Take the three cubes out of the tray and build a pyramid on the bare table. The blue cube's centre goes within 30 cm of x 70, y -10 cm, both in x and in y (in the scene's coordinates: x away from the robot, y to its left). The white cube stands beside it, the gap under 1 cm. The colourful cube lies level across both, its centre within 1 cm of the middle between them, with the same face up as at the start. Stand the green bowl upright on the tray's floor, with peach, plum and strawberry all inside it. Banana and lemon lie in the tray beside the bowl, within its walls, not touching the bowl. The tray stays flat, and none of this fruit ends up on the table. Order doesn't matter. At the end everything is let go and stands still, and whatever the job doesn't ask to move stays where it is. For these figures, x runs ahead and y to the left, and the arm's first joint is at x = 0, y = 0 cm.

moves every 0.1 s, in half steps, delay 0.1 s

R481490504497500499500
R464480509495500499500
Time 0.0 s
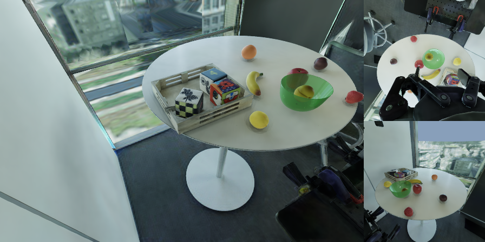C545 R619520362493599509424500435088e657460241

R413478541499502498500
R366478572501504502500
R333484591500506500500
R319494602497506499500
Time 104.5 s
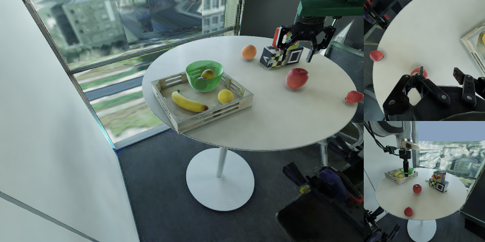C545 R595577389499600493403501524073e630452295

R662492453511490503500
R663498455511492503500
R661504456510492501500
R653522461510492501500
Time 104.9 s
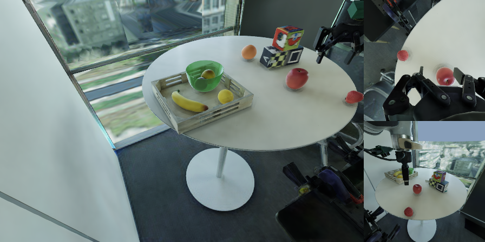C545 R621578382500600496403501523073e639450285

R643538464510492501500
R611558476510492501500
R583572484509492499500
R547570489506492499500
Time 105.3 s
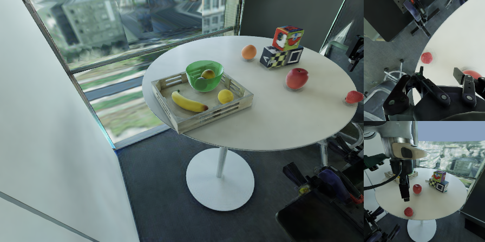C545 R640585376499600499403500523073e643450281

R525568495502492499500
R514548504499492498500
R510528513502494499500
R508514518
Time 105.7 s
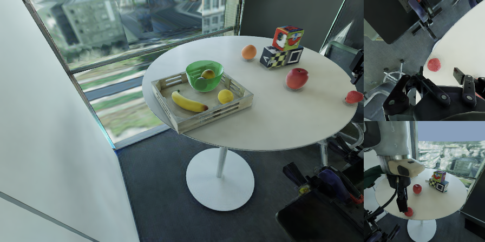C545 R643593373501600499402501521073e643450284

R507504521
R506502519
R505502518
R504502516
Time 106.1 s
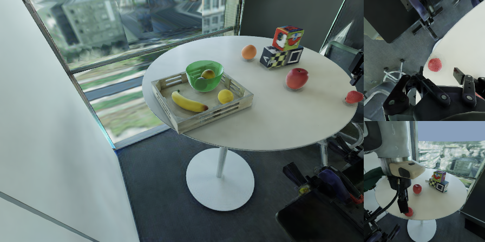C545 R643593374500600500402500520073e642450285

R502502512
R502502511
R502500508
R500500504
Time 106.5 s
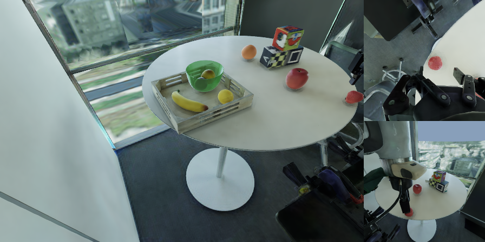C545 R643593375500600501402500519073e642450286

hold
hold
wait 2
R499514505
R498528513503500501500
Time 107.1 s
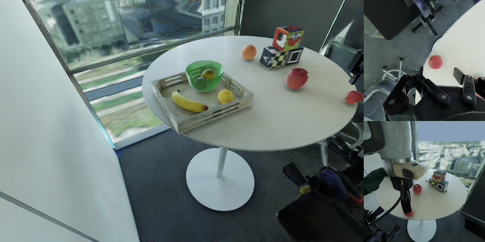C545 R644594376500600501402499520073e641451289

R498548513
R501562509
R502570503
R501570502
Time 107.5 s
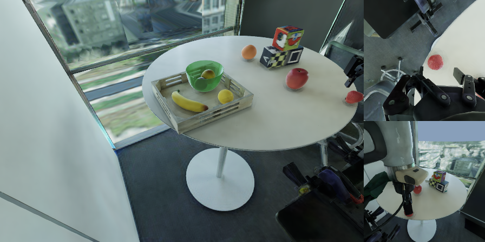C545 R643600377499600502402498520073e639452294

R501560495498498497500
R499550491496498498500
R496530493
R495516499
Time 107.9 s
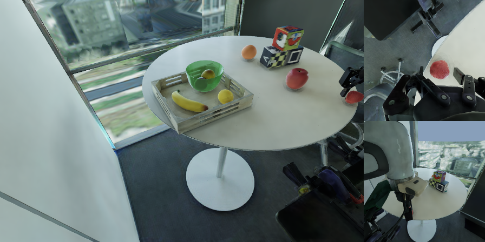C545 R644608376500600500402500520073e635454302

R495504503
R495500503
R495498503
R494500501
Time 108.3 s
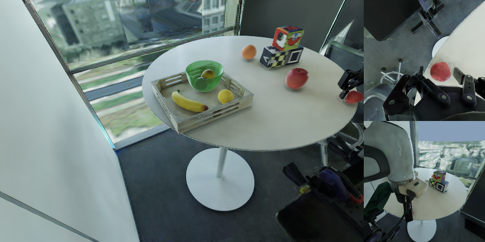C545 R644609376500600500402500519073e635454303

R494500501
R496500500
hold
hold
hold
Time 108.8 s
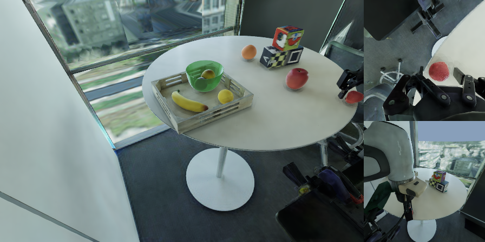C545 R643609376500600500402500519073e635454303

R501500497499500498460
R501500497497500499460
R500498496497500499460
R500498496497502499460
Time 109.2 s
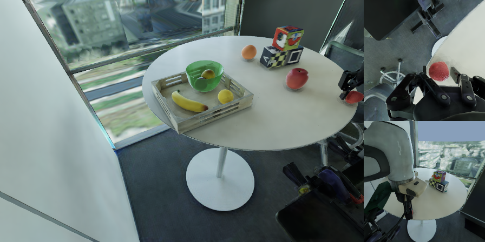C545 R643609376500600501402500519046e635454303

R500496496497502499460
R501496495497502499460
R499468491496496500460
R499438487495492499460
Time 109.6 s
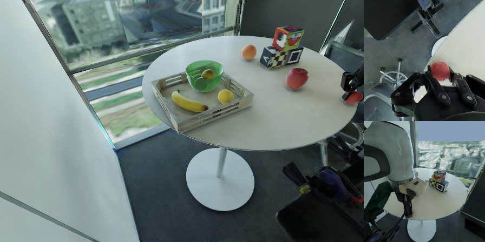C545 R643609376500600501402500518041e635454302

R481394490494482501460
R465354495497474502490
R428344507498468504490
R403350512498464501490
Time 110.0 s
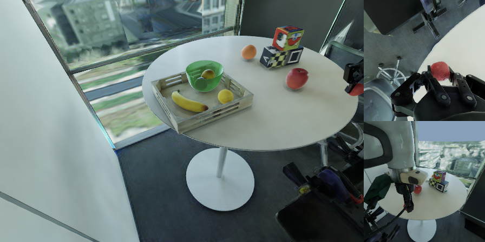C545 R639595378500600499400500505041e639452293

R375384519497462499490
R362418524496460498490
R356454530497458495490
R354476535495458496490
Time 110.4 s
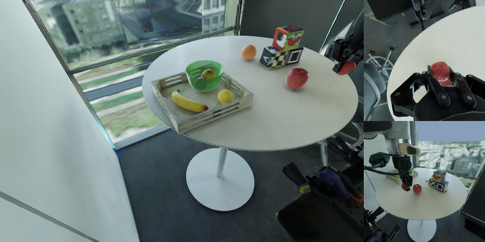C545 R618580382499600501401499484041e640450284

R354492540493458495490
R354500547493458495490
R354504551493458495490
R352506555493458495490
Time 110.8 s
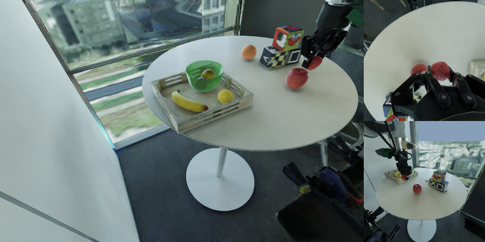C545 R594578387499600502407499463041e632451291

R352506555493458495490
R350504556493458495490
R348502557493458495490
R348502560493458495490
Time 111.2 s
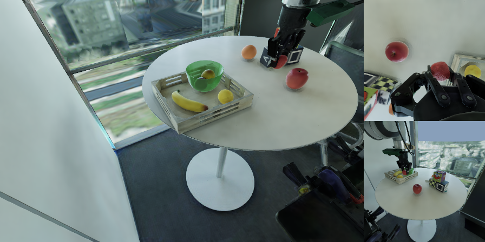C545 R570579394499600501418500443041e621456301

R348502560494458494490
R346502561495458496490
R344502562495458496490
R345502563495458496490
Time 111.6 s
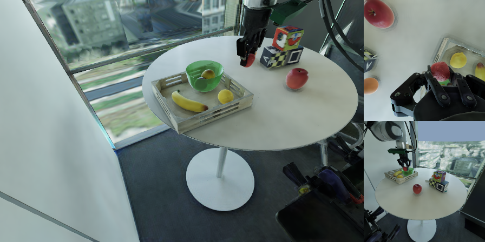C545 R546579400499600501432500426041e609463310

R346506565495458496490
R345512568495458496490
R358522565494460494490
R368532564496462493490
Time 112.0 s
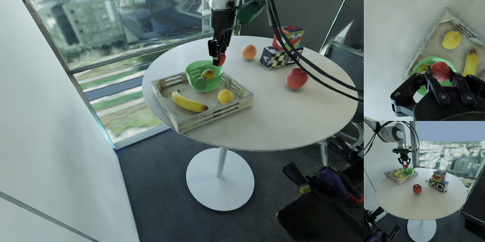C545 R522580406498600499450499413041e598475319

R400546562501470495490
R426558563506476499490
R461554552506486499490
R485542546507492496490
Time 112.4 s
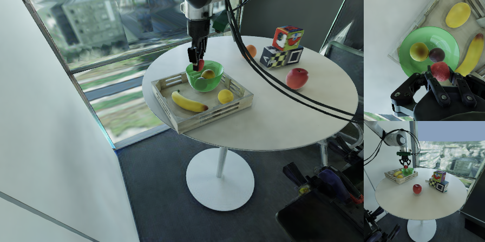C545 R507589411497600499462498407041e589489326

R496528537507496496490
R502520531507498496490
R504518528505498497490
R508520526505500497490
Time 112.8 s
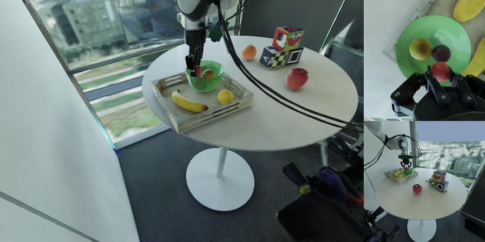C545 R506595412498600499464498407041e587495329

R512522521504500495490
R516524516503500494490
R516516516503500494490
R514508517504500495490
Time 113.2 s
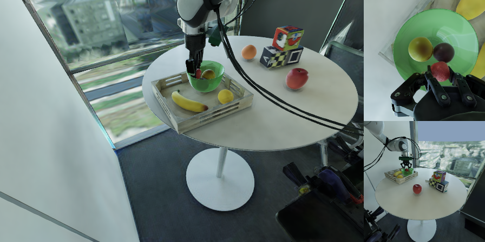C545 R506599412498600498464497407041e586496329

R511500519504500495490
R512494521505500497490
R512492521505500497490
R512492521505500497490
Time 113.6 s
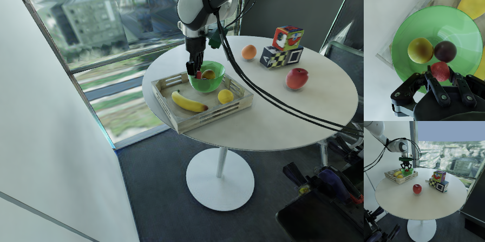C545 R507600412499600498464498407041e586497330

R510492517
R508494514
R504498507
hold
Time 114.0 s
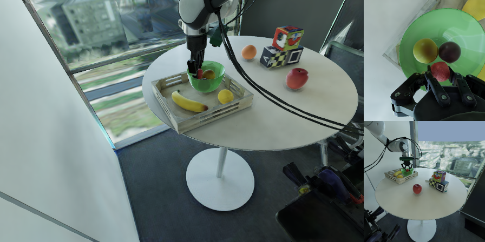C545 R508599415500600500464500407041e587497330

hold
R498502497
hold
hold
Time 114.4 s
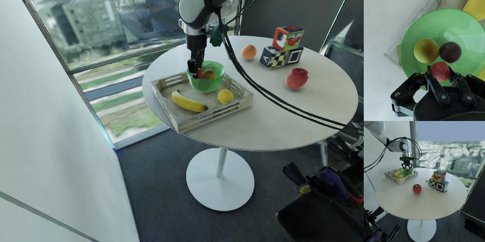C545 R508599415500600500464500407041e587497330

hold
hold
R500500500500500500514
R498500501500500500514
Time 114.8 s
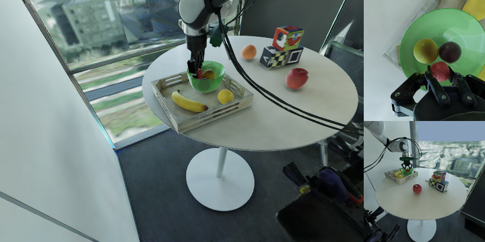C545 R508599415500600500464500407041e587497330

R499498498500500500514
R501498497499500498509
R504478495
R507458492495500496500
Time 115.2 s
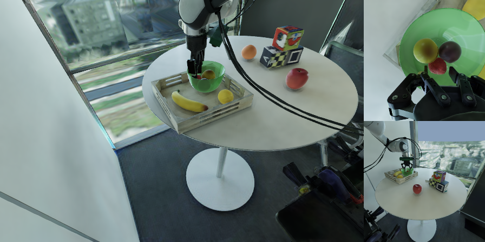C545 R508599415500600500464500407055e587497330

R508422491
R510392490
R512368489496500498533
R513358486498500497533
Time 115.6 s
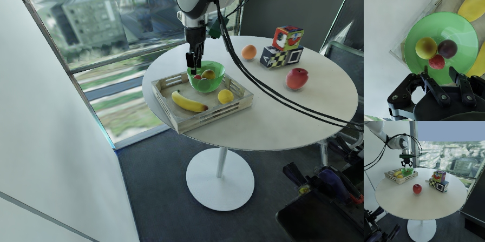C545 R507588416500600500463500407057e587495329

R513368483496500498531
R512382481495500496521
R508410486496498498512
R503430494500498500500
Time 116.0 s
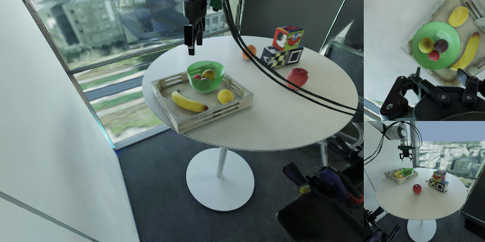C545 R507569415500600500463500407088e589490327

R503458494
R506478490
R510488485
R510492485
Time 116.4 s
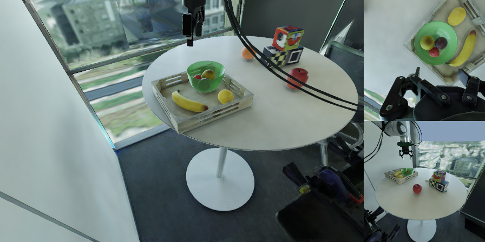C545 R507565416499600502463501407088e590489327

R508492486
R507492489
R505494493
R504498495
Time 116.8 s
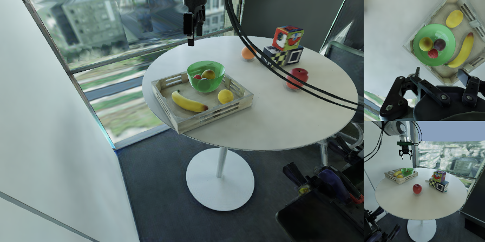C545 R507564415500600500463500407088e590488327

R502502496
R502504496
R502504496
hold
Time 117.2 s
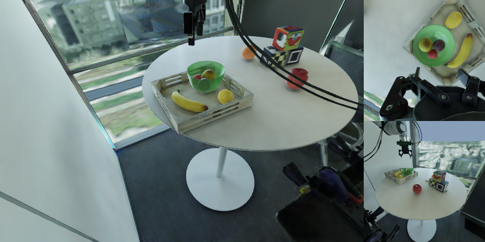C545 R508564414500600500463500407088e590488326

hold
hold
R498498504
R496500505
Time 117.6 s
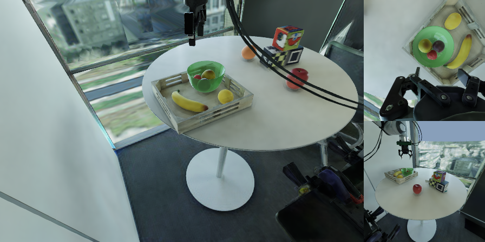C545 R508564414500600500464500407088e590487326

R496502505
R496502505
R496502505
R496502505
R496502505
R498502504
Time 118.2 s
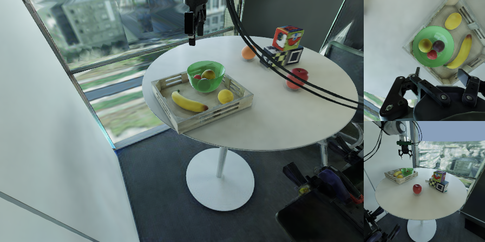C545 R508564414500600500464500407088e590487326

R497502502
hold
hold
hold
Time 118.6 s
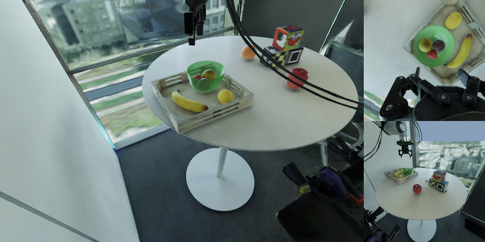C545 R508564414500600500464500407088e590487326

hold
hold
hold
hold
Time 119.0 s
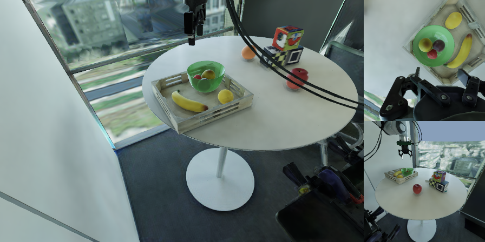C545 R508564414500600500464500407088e590487326

done
